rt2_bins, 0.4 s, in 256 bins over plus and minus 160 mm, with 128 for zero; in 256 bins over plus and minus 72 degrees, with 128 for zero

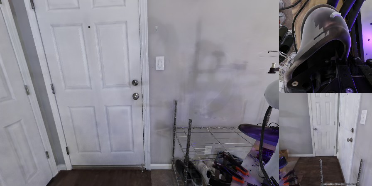R -20 -263 86, 1 17 -98, 3 98 17, 7. Camera 55 616 499, 79 -55 -26, -58 -81 -4

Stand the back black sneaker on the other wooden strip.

0 128 128 124 128 128 128 255
